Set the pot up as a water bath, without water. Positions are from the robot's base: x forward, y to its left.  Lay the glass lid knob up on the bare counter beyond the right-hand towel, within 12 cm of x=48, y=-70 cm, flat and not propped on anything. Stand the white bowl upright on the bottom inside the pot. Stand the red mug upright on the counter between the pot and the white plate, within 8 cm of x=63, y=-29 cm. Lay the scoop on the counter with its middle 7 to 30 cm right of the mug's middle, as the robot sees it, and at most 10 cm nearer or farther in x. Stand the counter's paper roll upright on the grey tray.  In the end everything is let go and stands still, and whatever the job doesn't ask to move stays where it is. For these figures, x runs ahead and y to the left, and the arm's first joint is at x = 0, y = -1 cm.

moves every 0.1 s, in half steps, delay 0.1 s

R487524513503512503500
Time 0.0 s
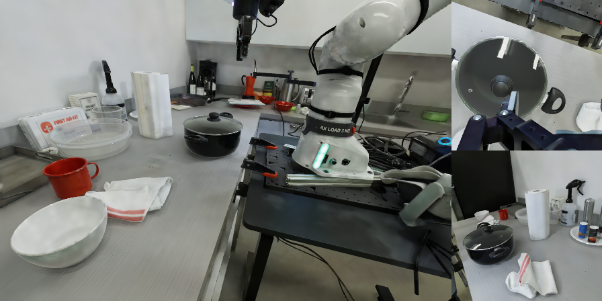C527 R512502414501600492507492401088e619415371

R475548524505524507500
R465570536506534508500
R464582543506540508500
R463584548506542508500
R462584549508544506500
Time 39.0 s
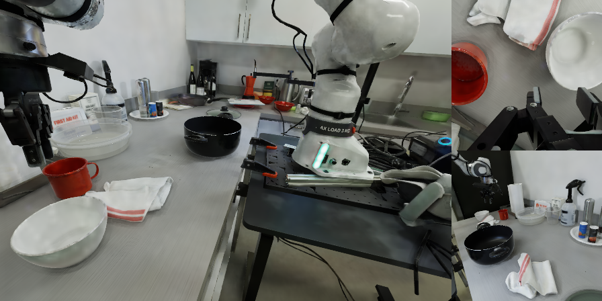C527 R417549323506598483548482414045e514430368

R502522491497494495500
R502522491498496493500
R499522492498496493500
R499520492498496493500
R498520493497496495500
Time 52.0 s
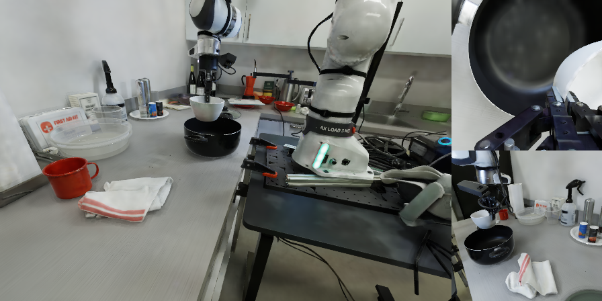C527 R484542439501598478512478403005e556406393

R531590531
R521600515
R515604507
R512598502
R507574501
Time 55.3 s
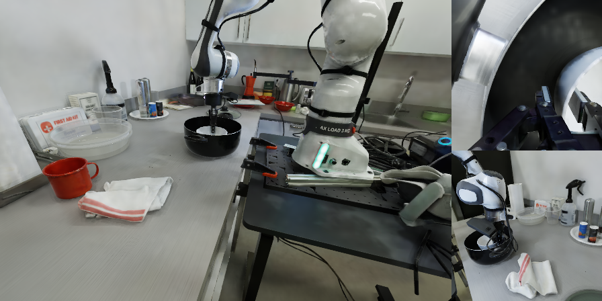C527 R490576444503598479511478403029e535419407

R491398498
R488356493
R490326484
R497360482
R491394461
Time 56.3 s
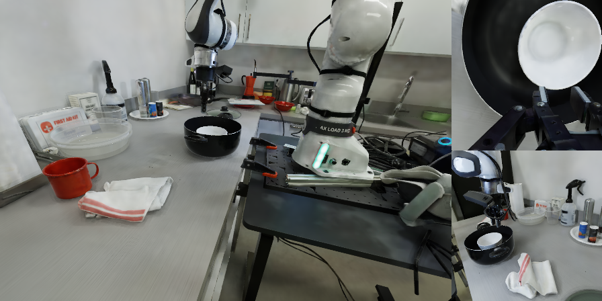C527 R479551435500598479513480403032e549408395

R453492428508504496500
R452492429508504496500
R451494431509504495500
R448496431509504495500
R444498433511504496500
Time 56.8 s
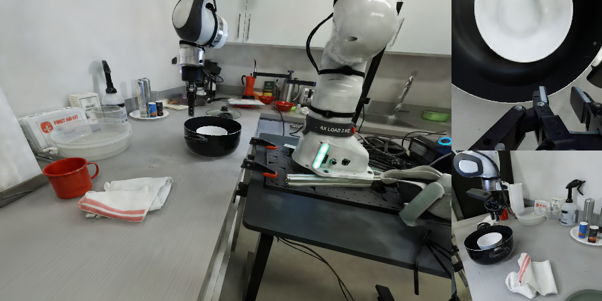C527 R469551420501598482513482403032e546408391

R440500435510504498500
R438502436510504498500
R436504437508504496500
R434504438508504496504
R433504437508502496500
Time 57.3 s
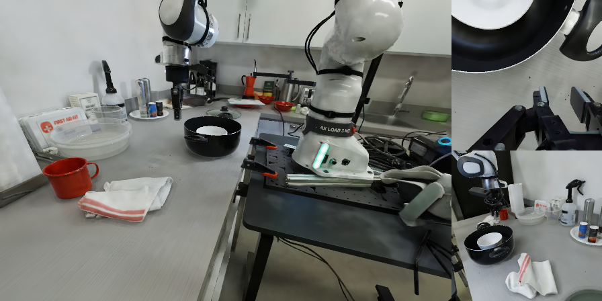C527 R459551406500599485513485402032e543409388

R432506438511502496505
R431506436511504496500
R431506436510504498500
R430506434510504498500
R430506437510504498500
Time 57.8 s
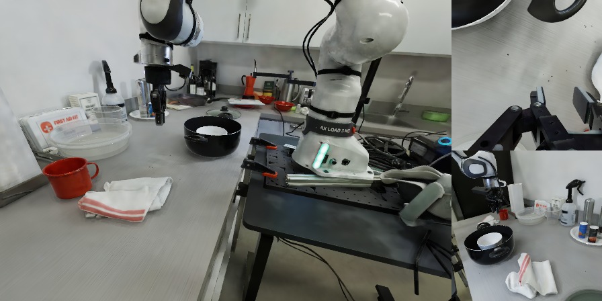C527 R448551393500599488513489402038e537411385

R430506437510504498500
R428506436510504498500
R428506436511504496500
R430506434511504496500
R430506434509504495500
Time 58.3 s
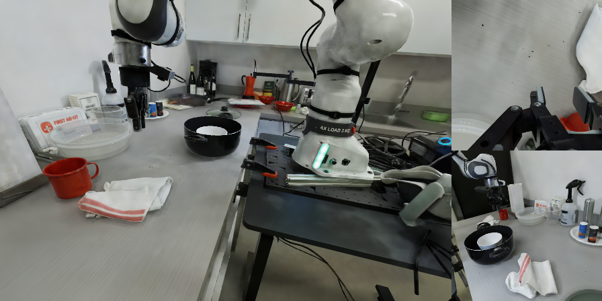C527 R436552379499600492513492401038e530415381

R433504434509504495500
R434504435511504493500
R433504437511504493500
R434504435511504493500
R433504437512504495500
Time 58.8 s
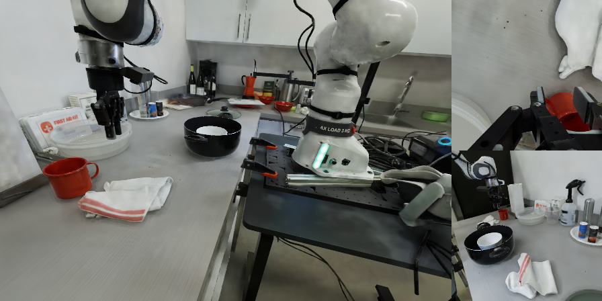C527 R425553365498600494513494401038e523421376

R433504437512504495500
R433504437512504495500
R430504437514504493500
R448504460512504495500
R450504464514504496505
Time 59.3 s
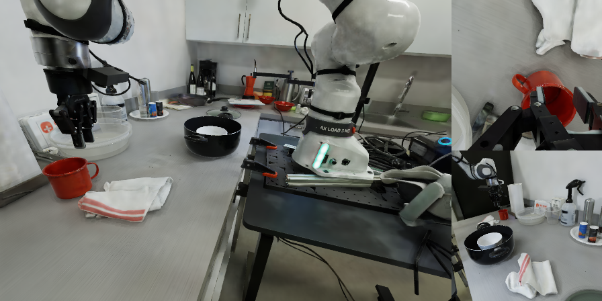C527 R414553351498600496513496401038e516427371

R455504470514504496505
R456500472514504496500
R466498482512504495500
R470498486512504495500
R472498490513504497500
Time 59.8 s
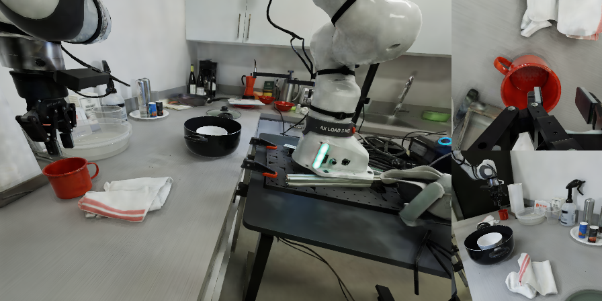C527 R407554344499600497514497401043e512433367

R474498491513506497500
R478498492513506497500
R481498492514504496500
R481496495514504496500
R481496495514504496500
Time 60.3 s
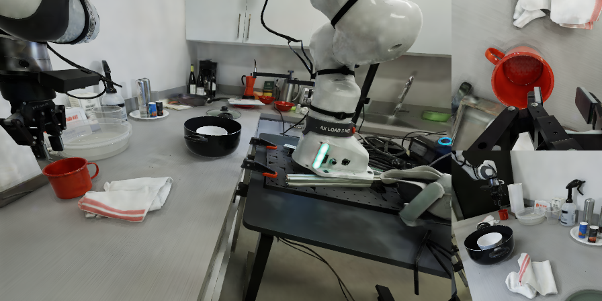C527 R404555340499600498513498401043e510436365

R483496496513504497500
R486496501513504497500
R491496505513504497500
R494494511513504497500
R495494512513504497500
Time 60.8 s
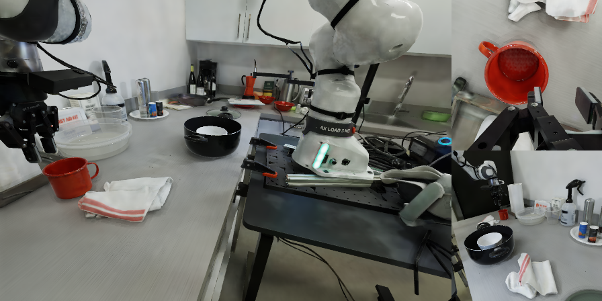C527 R402555338499600498514498401043e508438364

R498494512513504497500
R498494506510504498500
R497496503507504498500
hold
hold
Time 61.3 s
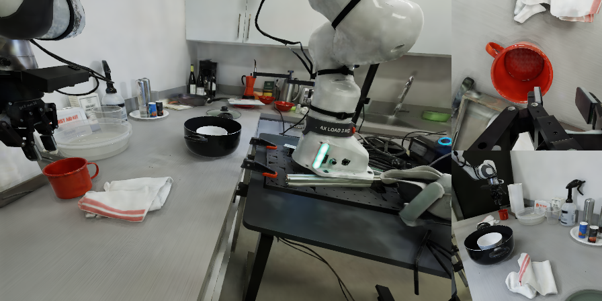C527 R401554339500600503512503401043e508439363

R500502503
hold
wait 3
R503526500
R504554501
R504574501
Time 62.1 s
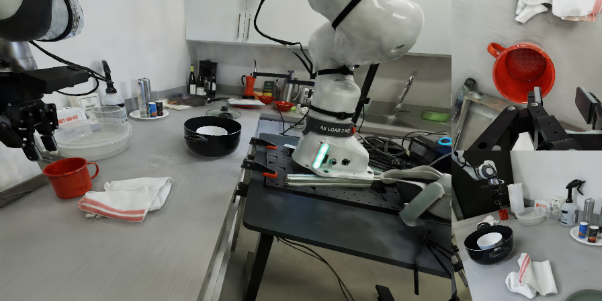C527 R402556340501600504511504401043e507440362

R500582500
R496572502
R493558502
R490542502
R489532501
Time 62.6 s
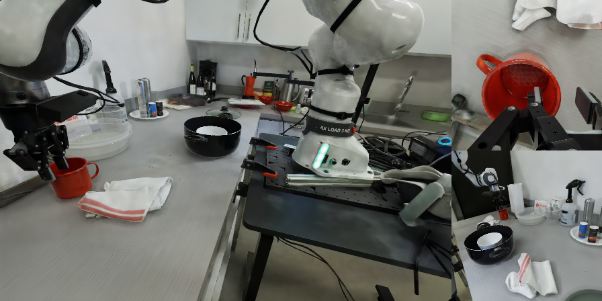C527 R404569340502600505512504401043e504446361

R487526500
R487524500
R487524500
R487522500
R487520500
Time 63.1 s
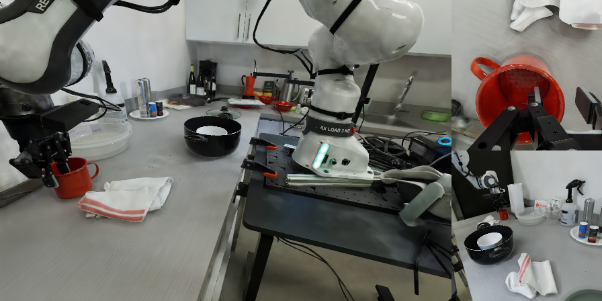C527 R404573340502600505512504401043e503448361

R487518500
R487512500
R489508501
R489504501498500506460
R489504501498500506460
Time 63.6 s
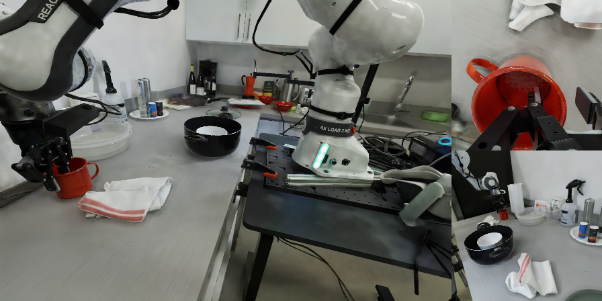C527 R403575340502600505512504401041e503450361

R489504501498500506460
R490504502499500504471
R493504502497500503481
R497502500499500502492
hold
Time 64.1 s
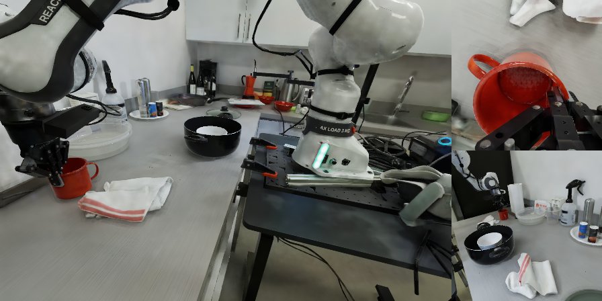C527 R402575340500600504511504401004e503449361

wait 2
R500458497
R500414500
R500372503
R508340506
R523332529
R535338552499498494496
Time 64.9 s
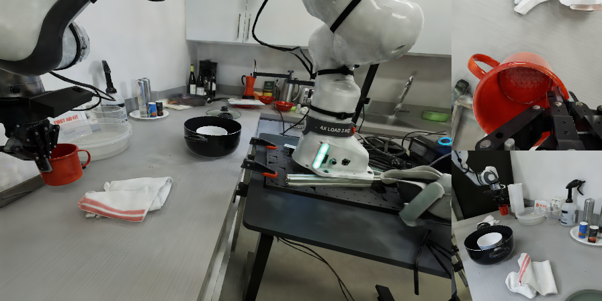C527 R398562341497600504511504401004e505444362

R540388546501498493496
R542434534499496492496
R540470515499496492496
R536488501499494492496
R531490497499494494496
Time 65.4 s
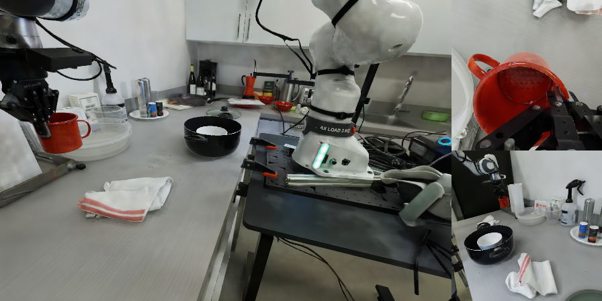C527 R399546347497600504509504401004e510435366

R527486496499494494496
R523482498
R516482500
R510488500
R506496499
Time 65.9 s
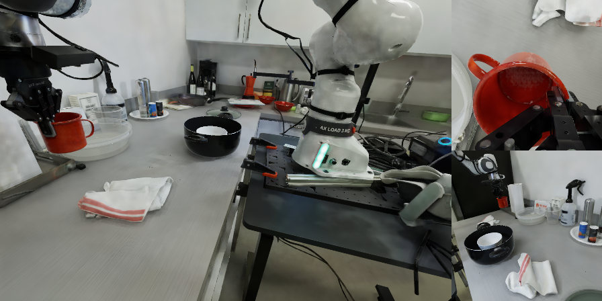C527 R403545347500600504512504401004e512433366

hold
R498506499
R497504497
R494502498
R494502498
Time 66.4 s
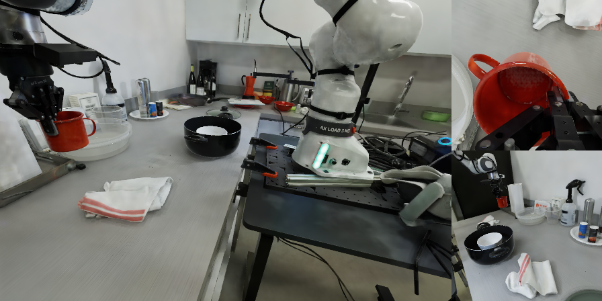C527 R404544347500600504512504401004e512432366

R494502498
R494502498
R493502499
R493502499
R493502499
R493502499
R493502499
R494502501
R496504499
R497504500
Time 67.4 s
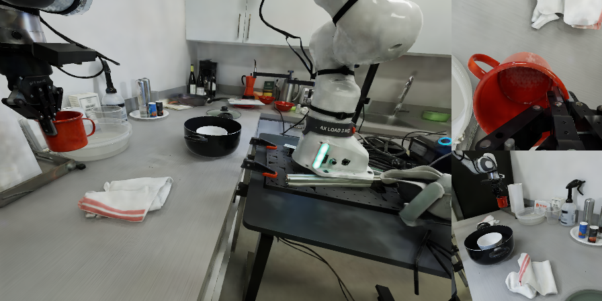C527 R403544347500600504512503401004e512432366

hold
hold
hold
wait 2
R506500531500504500496
R513500560
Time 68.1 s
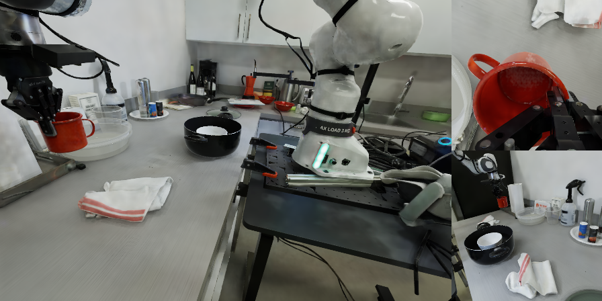C527 R403545347500600504512504401004e512433366

R519502583500506500496
R528502598500508500496
R537498600499508502496
R542492597497508500496
R547490593497508500496
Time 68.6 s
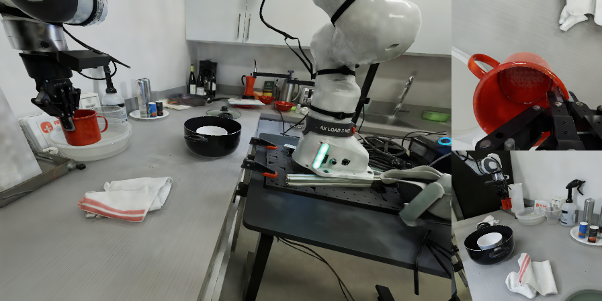C527 R403547362500600504508504400004e512432370

R549488592497508500496
R547490591500506500496
R547492591500506500496
R546492589499506502496
R546492589499508502496
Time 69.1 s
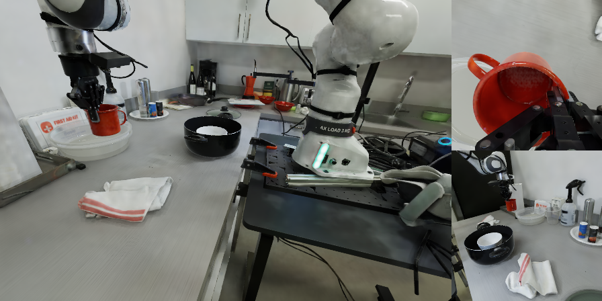C527 R407547381501600504503504400004e515428376

R546492589497508500496
R546492589497508500496
R544492588497506500496
R542494587499506502496
R544494585499506502496
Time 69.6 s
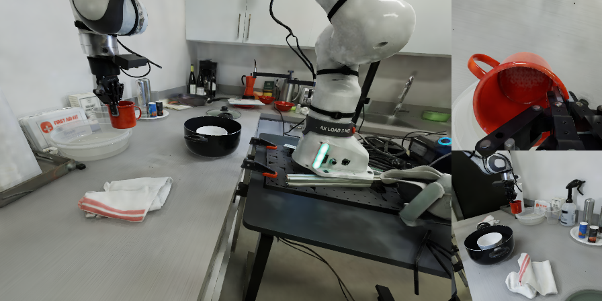C527 R412547399501600504498504400004e517427382

R542494584499508502496
R542494584499508502496
R541492586499508502496
R541492586499506502496
R541494586497506500496
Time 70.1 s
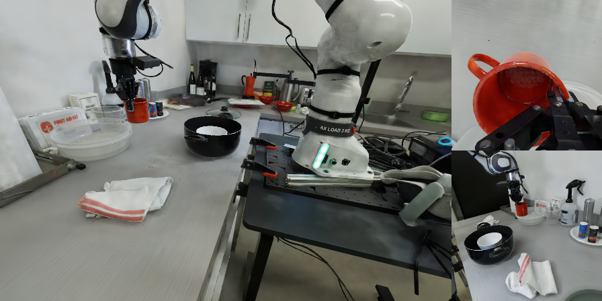C527 R416548418501600504493504400004e518426388

R539494584497506500496
R539494584499508502496
R537496585499508502496
R534496585499508502496
R530498587499506502496
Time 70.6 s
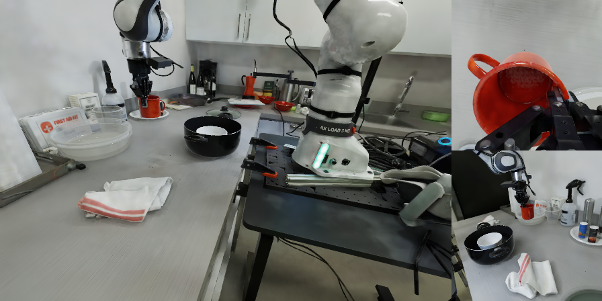C527 R422548435501600504488504401004e519426393

R526498588499506502496
R523500589499508502496
R521506590498508499496
R521512590498508499496
R520518589498508499496
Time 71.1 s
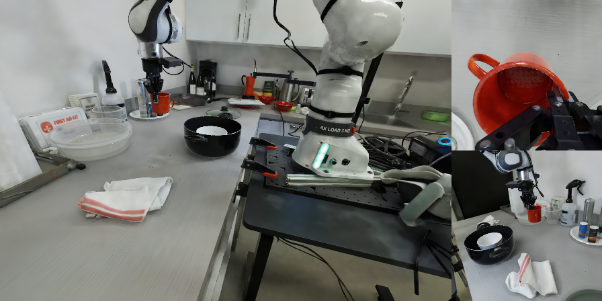C527 R427547453500600504483504402004e520427399

R521528587497510497496
R520534586497510497496
R519548578497508497496
R517560571
R511576553
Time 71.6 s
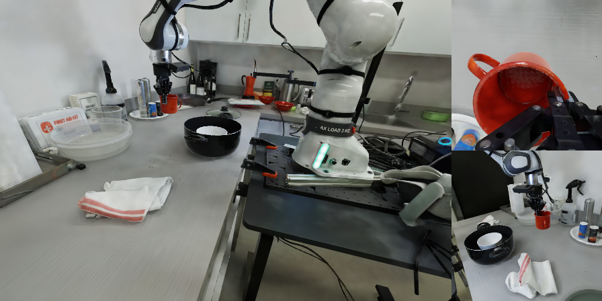C527 R431552470500600504477504403004e518433406

R505582538
R497568523
R493562512
R491552505
R492544501
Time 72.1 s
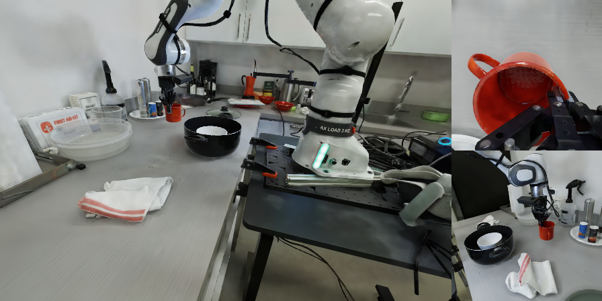C527 R433565476502600504477504403004e514441410

R494538501
R494532501
R494526501
R494524501
R494522501
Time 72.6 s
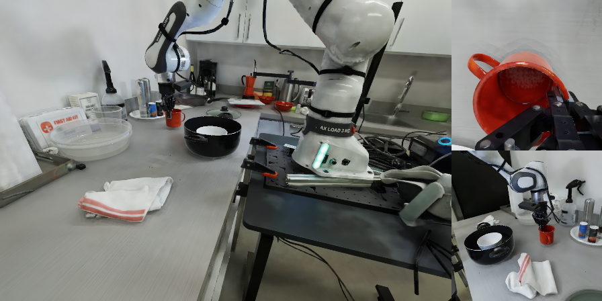C527 R433572476502600504477504403004e512445411

R494522501
R497520500
R497518500
R496512499
R496506499
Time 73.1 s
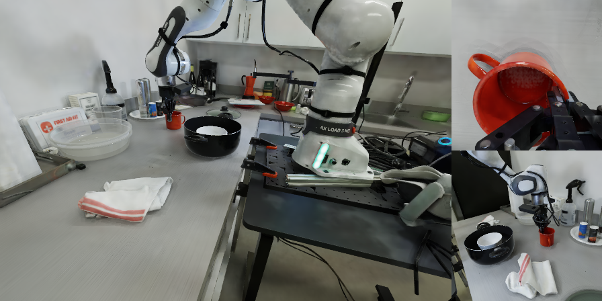C527 R433575476502600504477505403004e511447412

R496506499
R497506497
R498506499
R498506499
R501506498
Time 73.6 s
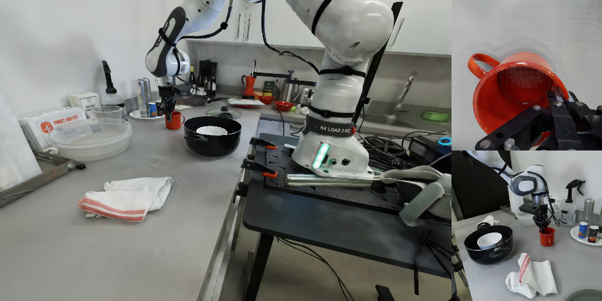C527 R432575476501600504477504403004e511447412

R501506498
R503506497
R503506497
R503506497
R503506497500498500528
R503506497500498500528
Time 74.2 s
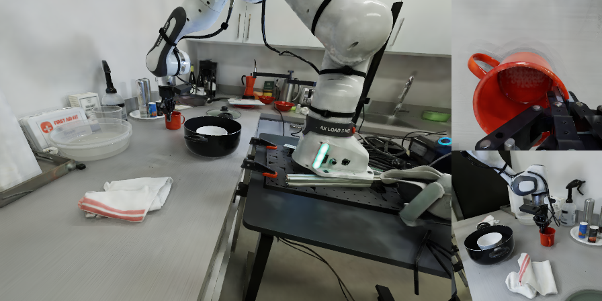C527 R432575476501600503477503403005e512447413

R503504497500500500526
R503498500501500498516
R500442503501500498506
R499390504
R496356489502502501500
